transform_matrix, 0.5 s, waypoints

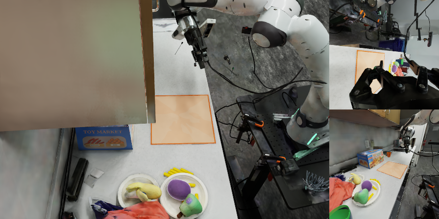R 410 -277 183, -14 89 -42, 1 43 90, 76. Camera 793 631 1064, -14 -61 -78, -98 21 1
matrix: -0.989 0.014 -0.145 0.410 -0.124 0.430 0.894 -0.277 0.075 0.903 -0.424 0.183; gripper: 0.076

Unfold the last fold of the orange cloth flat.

matrix: -0.968 -0.028 -0.249 0.403 -0.230 0.496 0.838 -0.292 0.100 0.868 -0.486 0.189; gripper: 0.088
